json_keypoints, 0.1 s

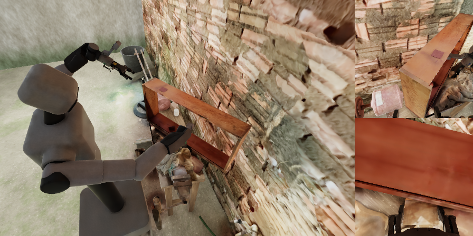R 574 -15 26, 17 15 -97, 67 -74 1, 63. L 357 422 410, 74 -32 -60, -39 -92 1, 70. Camera 294 -616 1017, 25 65 -71, 94 -35 0
{"right": {"points": [553.2, -32.5, 142.7, 546.0, 16.3, 25.6, 602.0, -45.5, 26.1]}, "left": {"points": [268.4, 459.9, 481.4, 339.1, 380.2, 410.0, 374.3, 463.5, 409.1]}}

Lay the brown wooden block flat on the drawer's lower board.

{"right": {"points": [546.9, -28.4, 143.7, 556.8, 4.9, 26.9, 582.6, -28.5, 27.2]}}
